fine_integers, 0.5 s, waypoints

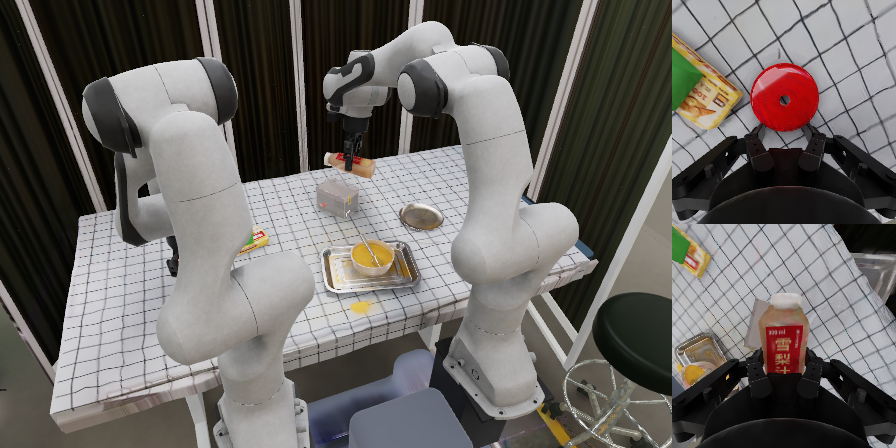R 667 -170 145, -10 12 -99, 81 -57 -15, 57. L 471 353 13, 0 0 -100, -85 52 0, 63. Camera -533 262 889, 75 -24 -61, -30 -95 0
66686,-16953,14541,-26554,-13717,462,5675,47118,35262,1332,15335,-27364,37,6291

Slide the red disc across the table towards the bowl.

62242,-12355,15046,-25249,-15076,-903,1725,42738,29650,2060,15641,-27206,-76,6315
